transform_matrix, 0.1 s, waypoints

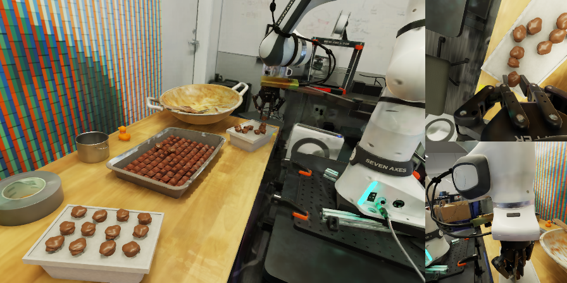R 360 -282 105, -1 -1 -100, 93 38 -1, 23. Camera 194 665 417, 34 -83 -44, -90 -42 11
matrix: -0.379 0.925 -0.005 0.360 0.925 0.379 -0.006 -0.282 -0.004 -0.007 -1.000 0.105; gripper: 0.023

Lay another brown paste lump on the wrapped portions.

matrix: -0.378 0.926 -0.004 0.379 0.926 0.378 0.001 -0.240 0.002 -0.003 -1.000 0.116
